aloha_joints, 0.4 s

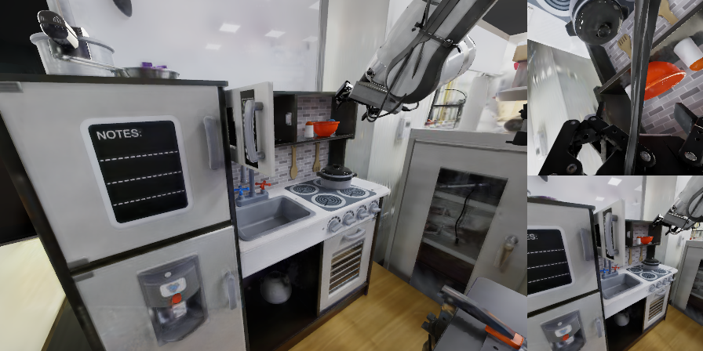R joints -96 5 61 -135 -35 189 55, 589 -314 290, 71 -32 -62, 64 66 40, 90. Camera 144 334 312, 80 -51 -31, -54 -84 -4
[-1.673, 0.081, 1.067, -2.361, -0.618, 3.300, 0.960, 1.00]

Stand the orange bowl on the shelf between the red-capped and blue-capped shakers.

done
